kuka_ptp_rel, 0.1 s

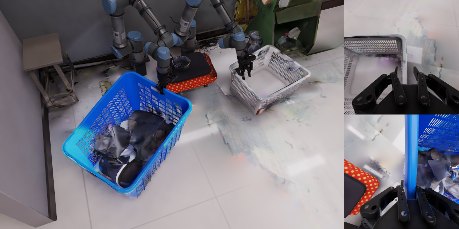R joints -69 -98 -109 -57 82 -15, 562 -196 352, 14 -10 -98, 57 -81 16, 26. L joints -56 -109 -118 -13 80 20, 617 428 308, 51 13 -85, 20 -98 -3, 49. Camera 1612 -508 1650, -54 19 -82, 35 94 -1

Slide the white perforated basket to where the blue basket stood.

R: PTP_REL {A1 -0.18, A2 0.23, A3 -0.34, A4 0.18, A5 0.04, A6 -0.48}
R: GRIP(0.1)
L: GRIP(49.4)
